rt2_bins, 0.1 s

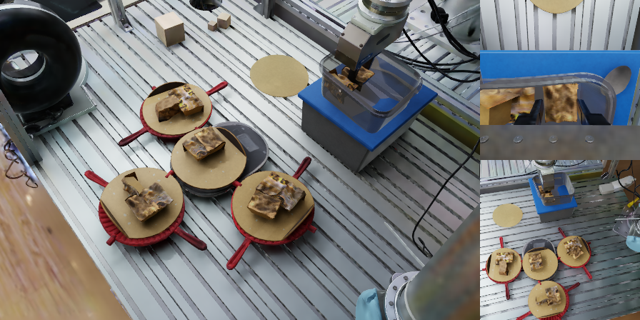R 466 -220 158, 0 0 -100, 3 -100 0, 41. Camera 141 399 729, 44 -39 -81, -65 -76 2

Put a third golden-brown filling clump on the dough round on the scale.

0 128 128 127 128 128 128 158
